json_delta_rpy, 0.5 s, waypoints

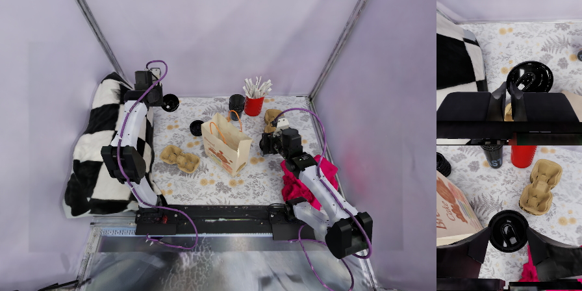R 298 -218 182, 84 22 -50, 26 -96 1, 69. L 481 299 262, 76 -1 -65, -2 -100 0, 8. Camera -184 4 957, 51 2 -86, 1 -100 -2

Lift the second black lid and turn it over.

{"right": {"position": {"x": -1.8, "y": 1.4, "z": -50.6}, "rotation": {"roll": -1.2, "pitch": 5.6, "yaw": 1.1}, "grip": 0.33}, "left": {"rotation": {"roll": -0.2, "pitch": -0.1, "yaw": 0.0}, "grip": 0.00}}
